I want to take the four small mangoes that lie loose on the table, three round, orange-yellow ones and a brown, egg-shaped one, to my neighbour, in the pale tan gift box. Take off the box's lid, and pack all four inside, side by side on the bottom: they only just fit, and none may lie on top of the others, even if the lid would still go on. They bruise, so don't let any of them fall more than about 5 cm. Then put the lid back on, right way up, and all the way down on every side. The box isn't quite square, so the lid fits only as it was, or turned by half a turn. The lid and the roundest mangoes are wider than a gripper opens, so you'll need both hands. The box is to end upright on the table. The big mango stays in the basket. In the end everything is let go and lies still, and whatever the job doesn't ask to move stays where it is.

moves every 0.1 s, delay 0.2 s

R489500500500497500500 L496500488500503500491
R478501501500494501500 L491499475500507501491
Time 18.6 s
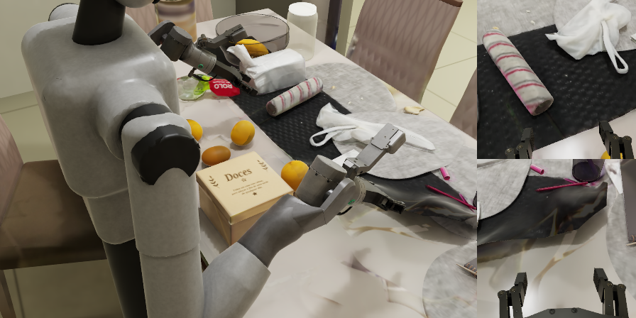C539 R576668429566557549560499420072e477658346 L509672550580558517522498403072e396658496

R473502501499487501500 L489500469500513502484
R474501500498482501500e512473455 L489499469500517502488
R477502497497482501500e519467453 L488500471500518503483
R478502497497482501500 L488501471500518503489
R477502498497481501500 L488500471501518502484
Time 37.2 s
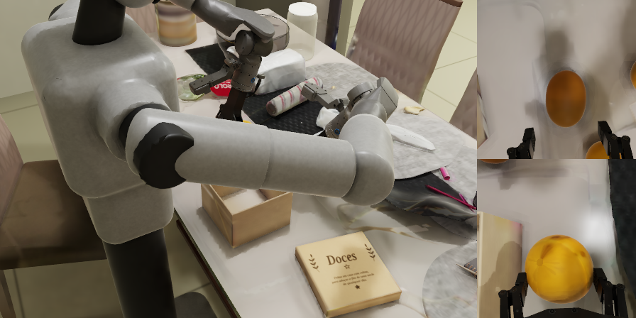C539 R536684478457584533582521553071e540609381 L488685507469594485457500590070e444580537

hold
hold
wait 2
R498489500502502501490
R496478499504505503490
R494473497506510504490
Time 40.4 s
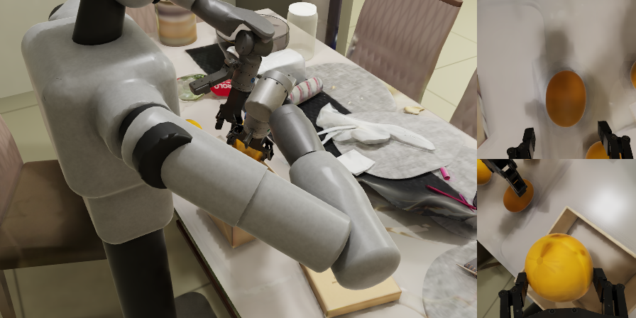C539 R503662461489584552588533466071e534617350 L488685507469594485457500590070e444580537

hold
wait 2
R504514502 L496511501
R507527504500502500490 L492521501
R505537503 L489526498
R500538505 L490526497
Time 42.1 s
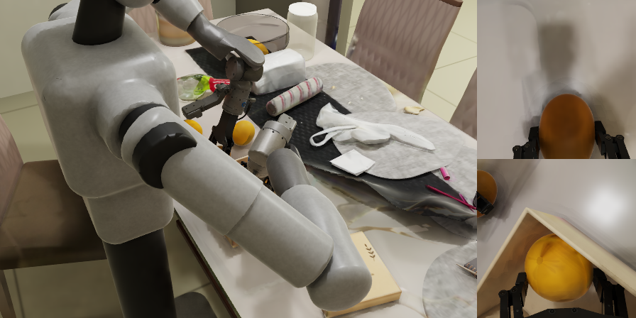C539 R506691465490585553588532464071e528630352 L482702505469594485457500590059e443591539

L500500501500500500486
hold
hold
hold
hold
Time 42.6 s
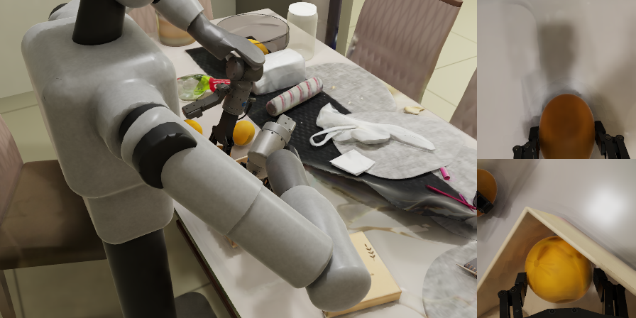C539 R506692465490584553588532465072e528630352 L482702505469594485457500590059e443591539

R500492492 L501488497500498500490
R501483485 L502477494500496500490
R502467485 L507464483499491501490
R503456488 L509457476498488502490
R513455483501498497500 L511459474499488501490
R523460474502496496500 L511465473499488501490
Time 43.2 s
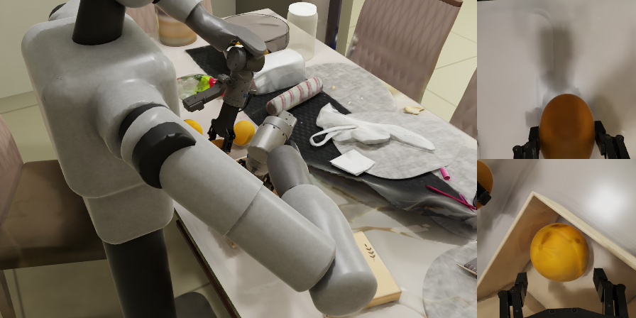C539 R505686461489585552587533464072e528627348 L483694503468593483451499587059e442587539

R527477470502494495500 L509473475498491501490
R526491470502494494500 L508478479499493501490
R524499469502494495500 L506480480499493501490e507480493
R515500478501496497500 L504486485499496500490e506481493
R515502477500497497500 L505487487500495500490
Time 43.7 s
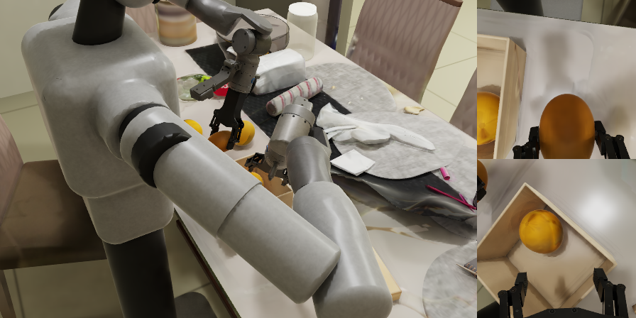C539 R514671449490584554592528473072e527614333 L487679491470592475435499576059e443579538

R518502474502494496500 L505484482499493501490
R523503468501494495500 L506481478498493501490
R516503478500497497500 L504487485499496501490
R516503478501497498500 L505488484499496501490
R519504474503495497500 L506486480499493501490e506487493
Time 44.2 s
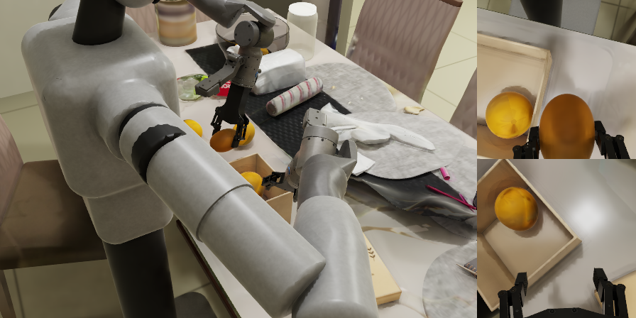C539 R523671436491583556596522484072e519604321 L490672483472591470426500568059e445573535

R524506467502495496500 L507483477499493500490e506485492
R515504477501497498500 L504488485499496500490
R516504478501497498500 L504489483499495501490
R518505474502494497500 L506488479498493501490
R524507468502495496500 L507486475498493501490
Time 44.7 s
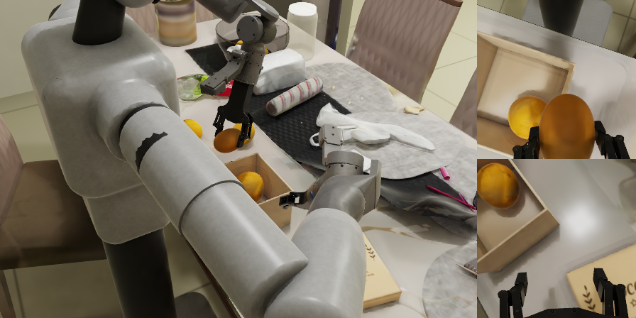C539 R532673424490581558598517494072e512596313 L493666474474590466420500560059e447568533

R516505478501497498500 L504490483499495501490
R515506477502497498500 L505492482499496500490
R518506474503495497500 L506492477498494500490e508491491
R524509467502495497500 L507490473498493501490e510490490
R516505479502497498500 L504494483500495501490
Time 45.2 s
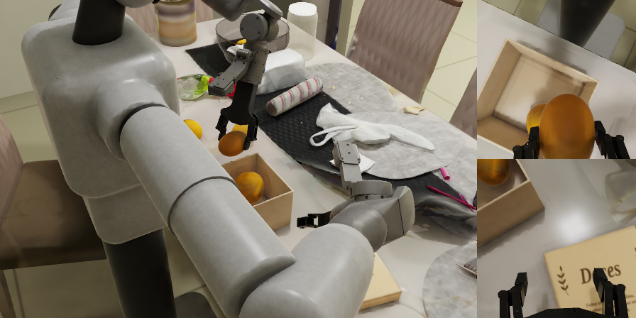C539 R541675413488578562599511505072e508591310 L496661465477589461413500550059e450567530

R516506478502497498500 L504498483499495500490
R517507474503495498500 L505500479498494501490
R523510468503495498500 L505502475498493502490
R516507478502497498500 L503502482498495501490
R516509480502497498500 L502505485498496501490
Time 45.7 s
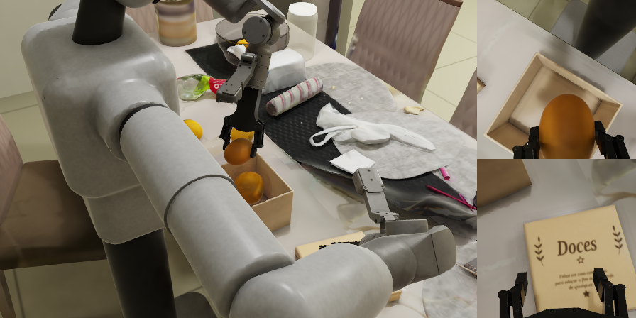C539 R550678400486575565599506515072e507590310 L499660455481588457408500540059e454565527

R516510478503495499500 L502508484499495501490
R518511475503496499500 L502509484499495501490
R515509480502497499500 L501507486498496501490
R509506488 L499504491499498501490
R506506492501499499500 L498505494499499501490
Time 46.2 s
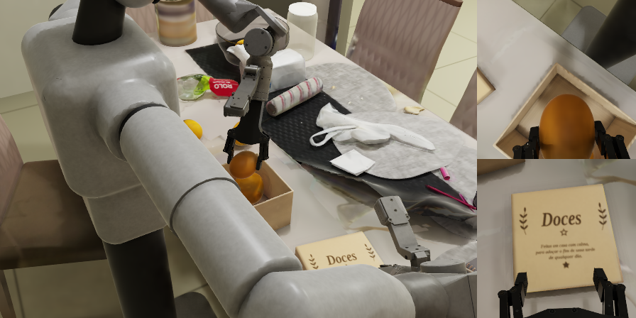C539 R558682389483572567597502523072e509593311 L502664448485588454405501532059e458567525

R505507492 L499506494499498501490
R505508491 L499507495
R504506493501499500500 L499506496
R504505495 L499505497
R504505495 L499505497e501507502
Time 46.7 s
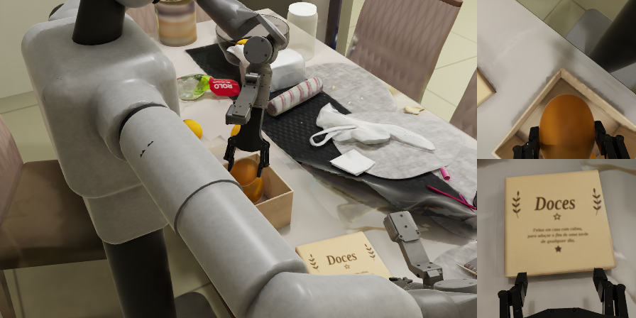C539 R561685385483571568597500524072e511595312 L502667446486587453404500529059e460569525

R503504496 L499505497499499501490e501507502
R503505495500499500500 L499504498
R502504496 L500503499
R501502498
hold
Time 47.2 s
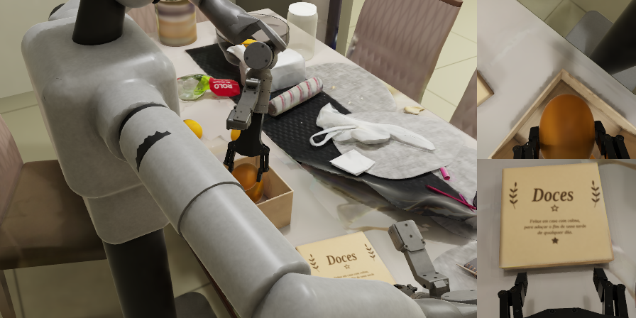C539 R563687383482571568597500526072e512597313 L502669445485587452404500528059e461571525

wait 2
L498514499
L497528499500501500490
L495537498
L496537495
L496527495e507523500
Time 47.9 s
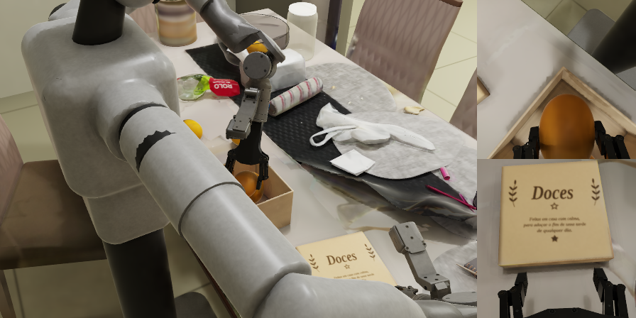C539 R563688382482571568597500526072e512597314 L501677445486587452404500529059e463575525

L496526495e506525501
L498530493
L497531494
L496528495
L498521497
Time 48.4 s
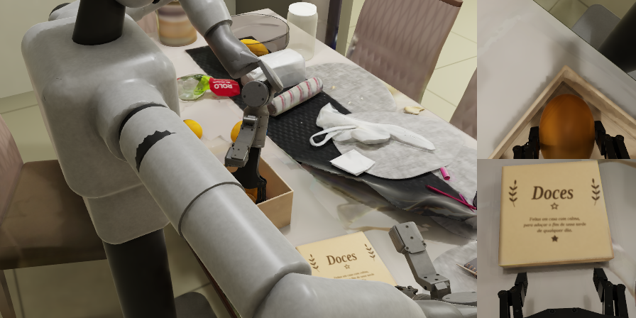C539 R563688382482571568597500526072e512597314 L500692442486586452404500529059e467586524

L499516499e500518501
L500508500500500500515e498512502
L500502499500499500515
L501500500500500500512
hold
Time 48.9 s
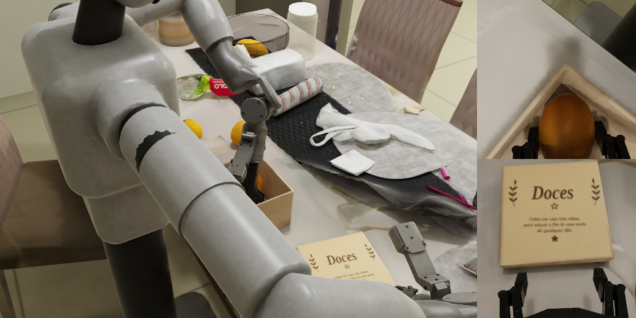C539 R563688382482571568597500526072e512597314 L500700441485586452404499529065e469593522

hold
hold
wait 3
L502491507
L504482514
L506467516
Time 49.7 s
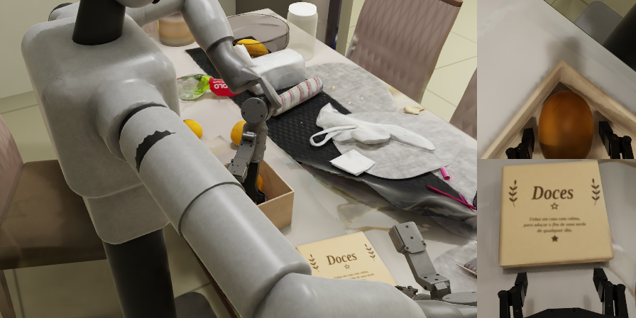C539 R563688382482571568597500526072e512597314 L500700442485586452404499529072e468592523

L505457512
L504447509e479477515
L502443507e476479515
L495460516500494498500
L489480527501491498500
